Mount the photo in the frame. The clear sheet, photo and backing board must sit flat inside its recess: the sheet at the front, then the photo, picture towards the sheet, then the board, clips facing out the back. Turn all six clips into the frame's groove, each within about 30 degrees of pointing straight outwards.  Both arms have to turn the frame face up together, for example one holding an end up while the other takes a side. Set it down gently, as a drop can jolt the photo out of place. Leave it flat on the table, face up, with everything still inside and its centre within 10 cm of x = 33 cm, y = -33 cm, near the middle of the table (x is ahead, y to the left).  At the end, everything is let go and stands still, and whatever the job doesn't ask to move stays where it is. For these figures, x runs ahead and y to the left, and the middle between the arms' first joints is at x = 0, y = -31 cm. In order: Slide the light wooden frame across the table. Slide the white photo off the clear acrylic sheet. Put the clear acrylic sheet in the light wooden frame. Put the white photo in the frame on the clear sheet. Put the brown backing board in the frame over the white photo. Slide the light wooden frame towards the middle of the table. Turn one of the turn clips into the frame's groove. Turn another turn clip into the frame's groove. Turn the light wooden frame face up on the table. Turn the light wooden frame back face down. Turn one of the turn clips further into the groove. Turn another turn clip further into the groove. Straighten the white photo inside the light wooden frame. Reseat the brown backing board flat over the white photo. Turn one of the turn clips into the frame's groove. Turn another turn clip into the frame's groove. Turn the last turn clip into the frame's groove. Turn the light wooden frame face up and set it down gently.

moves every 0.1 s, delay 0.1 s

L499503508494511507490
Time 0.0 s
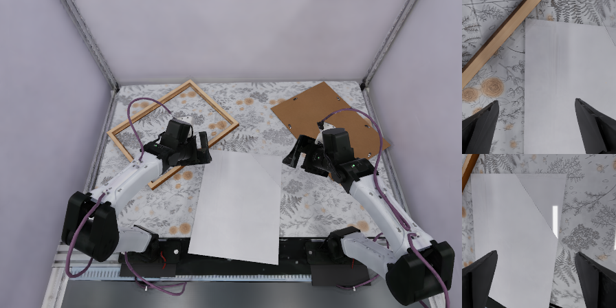C561 R551702354465571561588547495088 L469713366528579554595471493087

L497506517489522514490
L496507525485530520484
L495504526484535520491
L494503518483537520485
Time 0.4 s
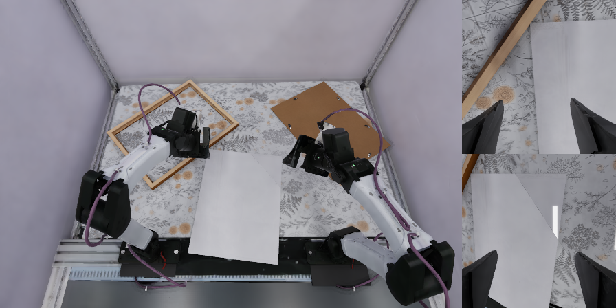C561 R551702354465571561588547495088 L469716374523589539596485477070

L492503512482537520491
L490504509481536520486
L489505507481535520491
L487510507481534521486
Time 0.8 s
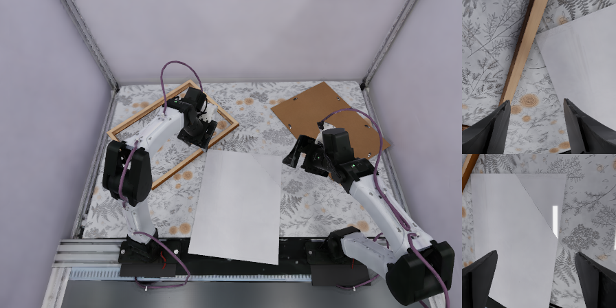C561 R551702354465571561588547495088 L469718382516597519586496448054

L486514507481534521491
L486524501485525517493
L489531494488518512500
L492522489492511507500
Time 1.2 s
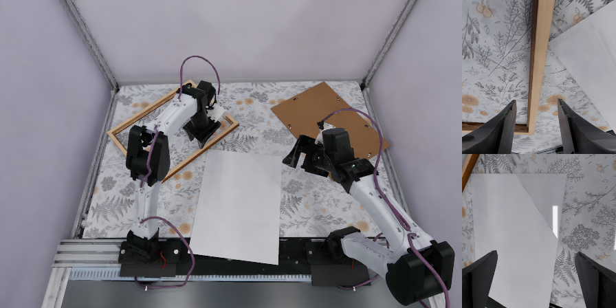C561 R551702354465571561588547495088 L466726387502600503570501428045

L494510491495506504500
L497504494497504503500
L498503495497502502500
L498503494497502502500
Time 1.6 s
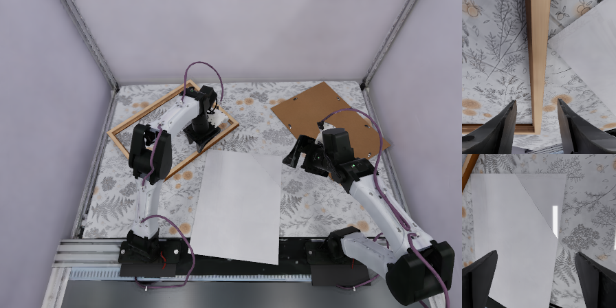C561 R551702354465571561588547495088 L465727386501600502568501426045

L499503494497502502500
L499503495497501501500
L499503495497501501500
L499502495
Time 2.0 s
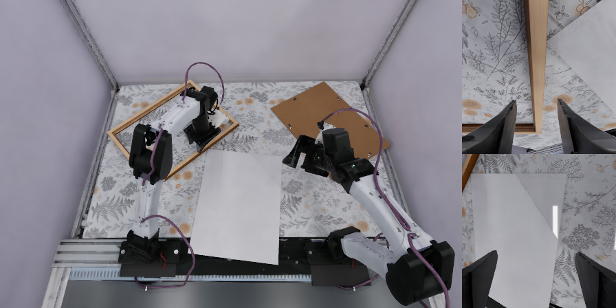C561 R551702354465571561588547495088 L465728386500600501567501425045

L499500497
L499499498
hold
hold
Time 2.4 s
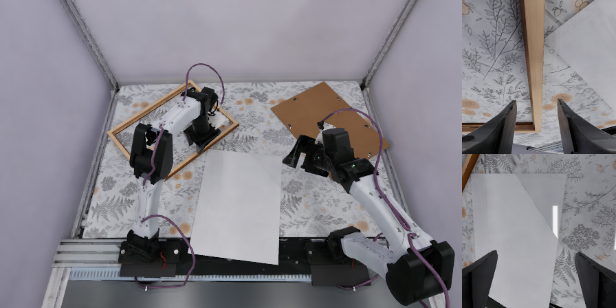C561 R551702354465571561588547495088 L465728385499600499566500425045

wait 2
L500509500
L500520500
L500529501
L501533505503500499500
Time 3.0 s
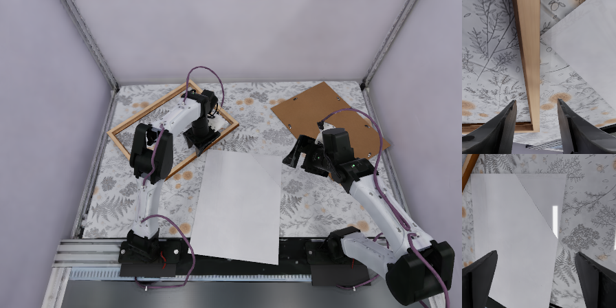C561 R551702354465571561588547495088 L464732382498600496566498425045

L503525509504500498500
L504515511505500498500
L504506513505500498460
L504502511505500498460
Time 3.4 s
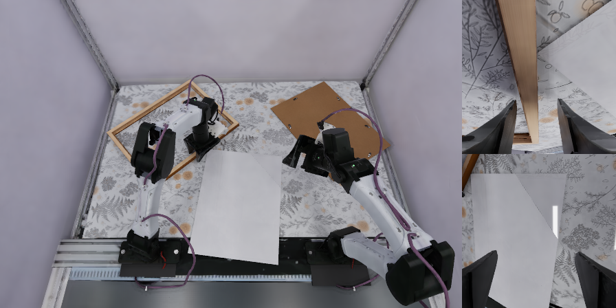C561 R551702354465571561588547495088 L464738382498600496566498425034

L503502509504500498466
L503501507503500498486
L503501507503500498485
L503501506503500498486
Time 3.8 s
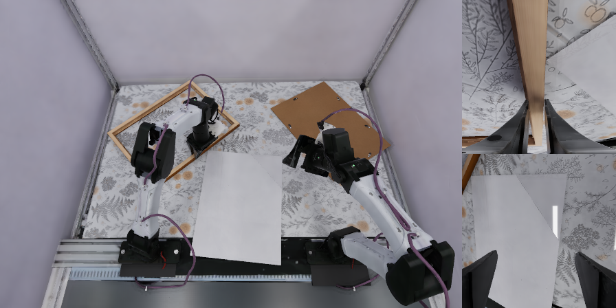C561 R551702354465571561588547495088 L464738383498600497567499425015

L497496514503493499490
L492490521503486499490
L487490529503479498490
L481490534502472499490
L478491530501468499490
L480491525500467500490
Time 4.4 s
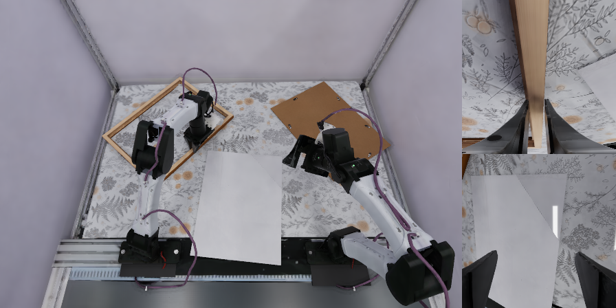C561 R551702354465571561588547495088 L459738393500600500581500441015

L486490517500467500490
L490491512499466500490
L494491505499466500490
L495491501498465501490
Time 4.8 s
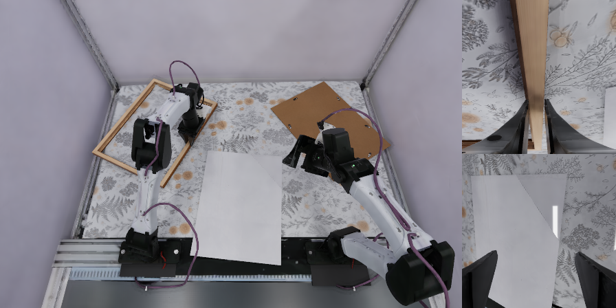C561 R551702354465571561588547495088 L456738398501600501594499465015

L496492496498464501490
L497493494498464501490
L496498493498470501490
L496503492498476501490
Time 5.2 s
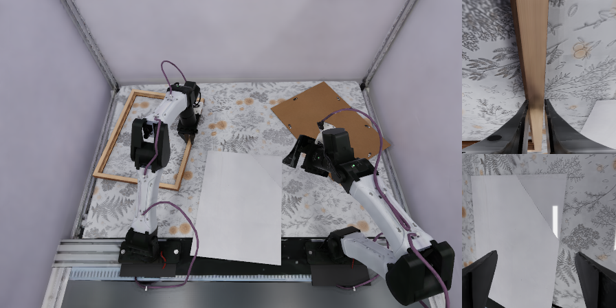C561 R551702354465571561588547495088 L456738398501600502599499489015

L496502491497482501490
L496502493497485501490
L495502494497487501520
L495502494497488501520
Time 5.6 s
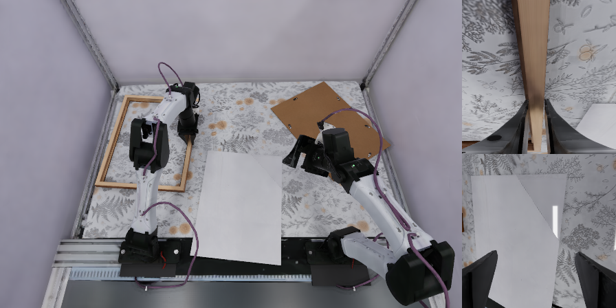C561 R551702354465571561588547495088 L456738398501600502600500494016

L495502493497489500519
L495499494497493501500
L497498496498496500500
L498496497
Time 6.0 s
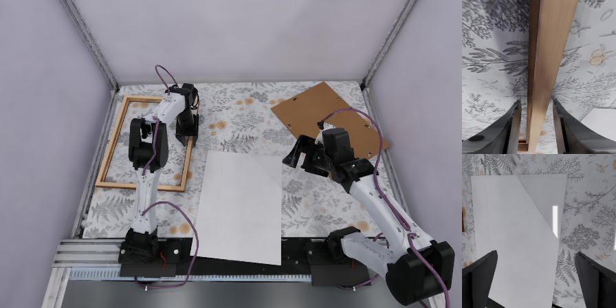C561 R551702354465571561588547495088 L455739397500600501600500503034

L500496498
R497506494494499496492 L501467497
R494512489488499492492 L502438496
R491518483482498489485 L522430487502496492500
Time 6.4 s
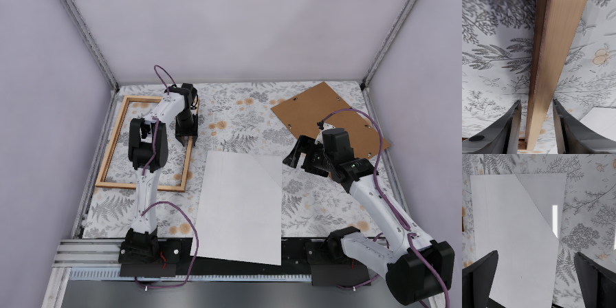C561 R551704353466574558589545494081 L455735396500600499600500504034

R488517481480498487490 L542436476505492485500
R490516480479499486484 L561459457504488478505
R491517478478500484490 L577471453507486473505
R493518477477500484484 L590477461512483469507
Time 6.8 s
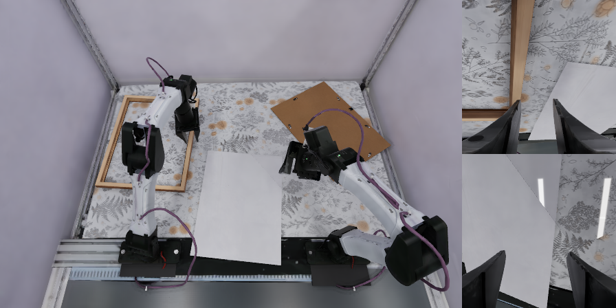C561 R546710347474588539594532490063 L465722385512599500598488515038

R494518476477500483490 L596480470516480466500
R495518476478501484485 L596479478518479464505
R495517476478500484491 L596477481519478463500
R496518477481500485488 L594474484519478463505
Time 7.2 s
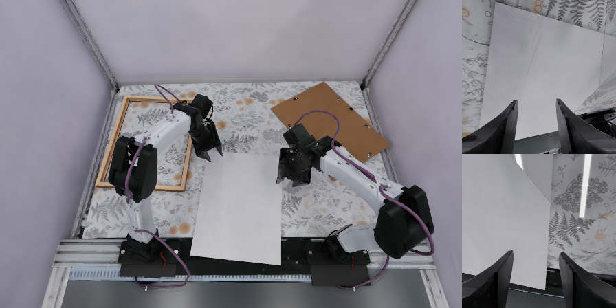C561 R543717341486598517598516487046 L489721368535593513588463530044

R497519479483500486493 L593471486518478463500
R498519483487501489493 L586473491518479463505
R499517487490501491500 L578476496518480465500
R500515493494501494500 L559484506519483468500
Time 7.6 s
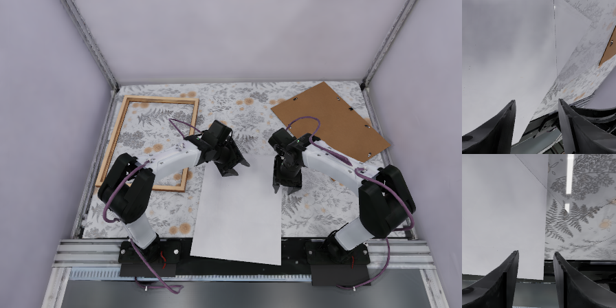C561 R541725337496600502599504486038 L514723356556577529567437539049

R500515495497501495500 L546489515520486470500
R501516497498500497500 L533495522521490471500
R501520496499500497500 L526501525521493474500
R502522496499500497500 L522507522520496476500
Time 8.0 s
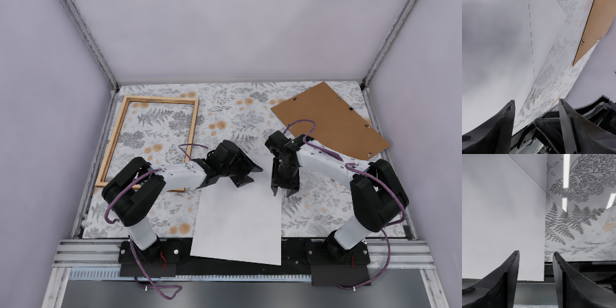C561 R541728337497600500599503486038 L521728356565564541551423538049

R502523496499500497500 L520506519521497477500
R502517497499500497500 L518492517519498480500
R502511497 L516479514517499484500
R502506497 L509481510512499491500
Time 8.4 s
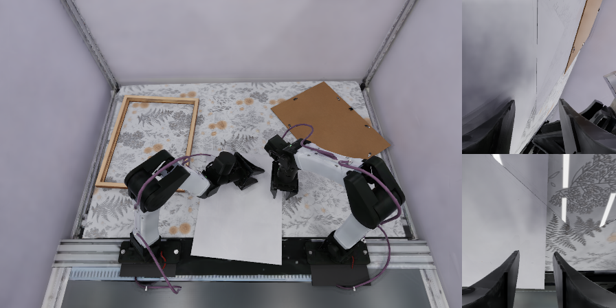C561 R541732336498600500599502486038 L524734359573549548538413532049

R503504495499500497500 L507483507509499494500
R503504494499500497500 L506486506508500495500
R504504494498500496500 L505488505507500496500
R503504494498500497500 L504490504506500496500
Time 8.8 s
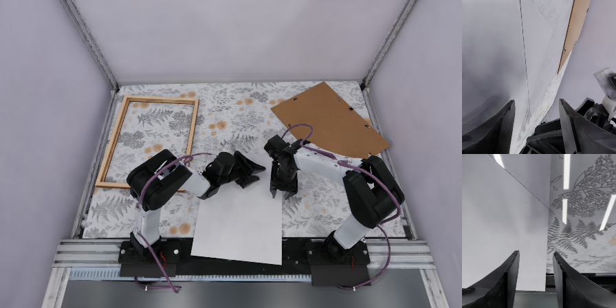C561 R541733336498600500599502486038 L525731361574544551534410528049

R503503496 L503493503505500498500
R502501498 L502496501503500499500
R502500498
hold
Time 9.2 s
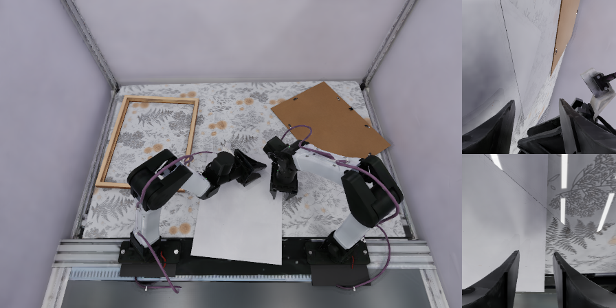C561 R541734336499600500599501486038 L526729362575541552532409525049

L500502498
L500502499
L500502499
L500502499
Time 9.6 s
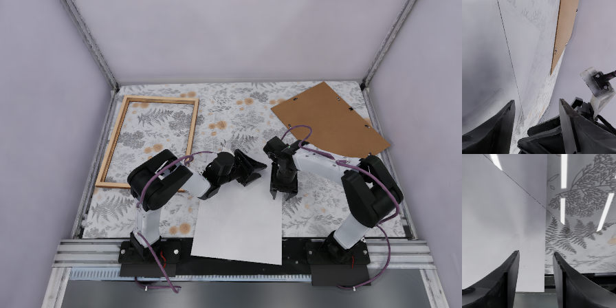C561 R541734336500600499599500486038 L526729362575541552532409525049

hold
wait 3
R503502497500499500500 L502502499
R506504493500497500500 L504502498
R506503494 L504502499
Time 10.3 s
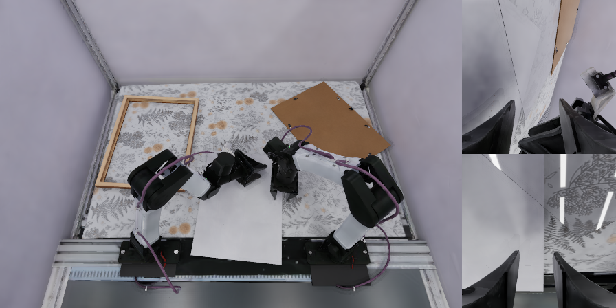C561 R543735333502600497599498486038 L526730361575541552533409525049

R503500498502498501500 L503500500
R498502505504498503500 L502498502
R497508506504498503500 L501497503
R497512506504498503500 L501497503
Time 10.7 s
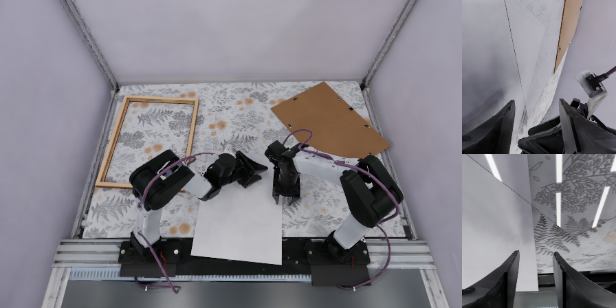C561 R544737332502600496599497486038 L526731360575542552534409525049

R496513507504498503500 L501497503
R495510508504498503500 L502497503
R496506508503499502500 L502497502
R496503507503499502500 L501497503
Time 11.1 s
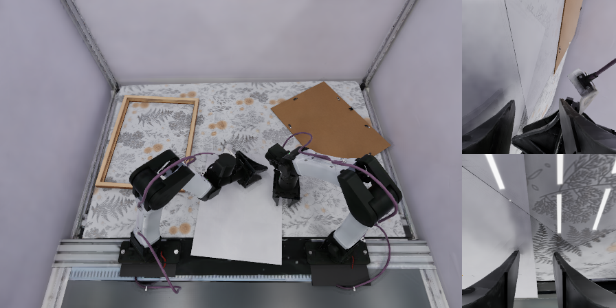C561 R544739332502600496599498486038 L526731360575542552534409525049

R497503506503499502500 L502497502
R497503506503499502500 L502497502
R497503506503499502500 L502497502
R497503506503499502500 L501498501
R497502506502499501500
R497502506
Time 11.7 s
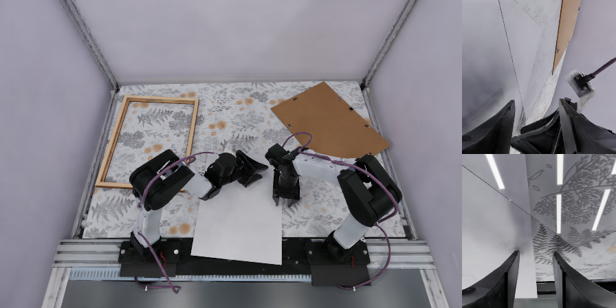C561 R544739332501600497599498487037 L527730361575541552533409524049

R497502506
R497502506
R497502505
R497502505
R497502505
R497502505502500501463
R497502505502500501463
